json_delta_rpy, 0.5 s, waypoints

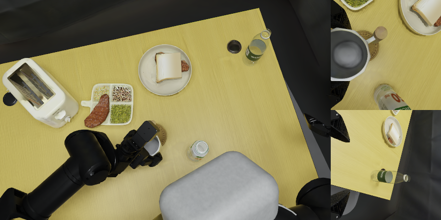R 268 -441 236, 74 32 -60, 40 -92 0, 92. L 287 79 89, 20 -40 -90, -87 -50 3, 81. Camera 158 59 1127, 22 -6 -97, -25 -97 0

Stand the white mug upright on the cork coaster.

{"left": {"position": {"x": 39.7, "y": -19.7, "z": 6.0}, "rotation": {"roll": 1.8, "pitch": -1.1, "yaw": -4.0}, "grip": 0.80}}
